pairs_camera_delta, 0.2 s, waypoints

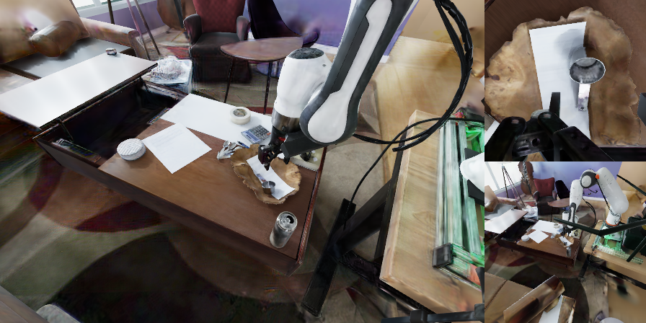R 114 10 647, -3 67 74, -92 26 -28, 70. Camera 665, 4 -66 -75

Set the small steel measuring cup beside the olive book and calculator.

position x=-12 y=+19 z=+30 rotation rx=+0.8 ry=+0.4 rz=+0.6
